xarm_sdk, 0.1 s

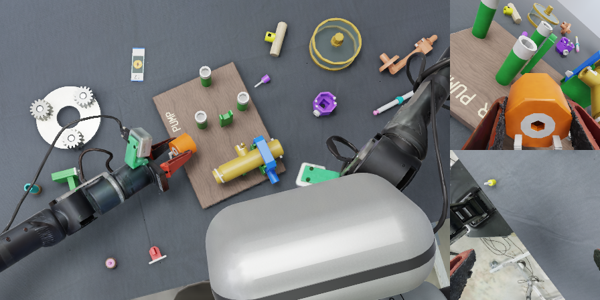R 170 -134 173, -11 9 -99, 80 -58 -14, 91. L 356 116 74, 34 -88 -32, -73 -47 50, 43. Camera 166 75 1037, 17 -5 -98, -26 -96 0
right.set_servo_cartesian([169.6, -134.4, 173.0, -171.8, -0.4, 54.0])
right.set_gripper_position(850)
left.set_servo_cartesian([355.6, 116.4, 73.8, 123.0, -53.6, -6.4])
left.set_gripper_position(397)

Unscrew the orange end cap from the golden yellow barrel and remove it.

left.set_servo_cartesian([378.6, 130.1, 92.5, 131.1, -46.0, -8.1])
left.set_gripper_position(0)
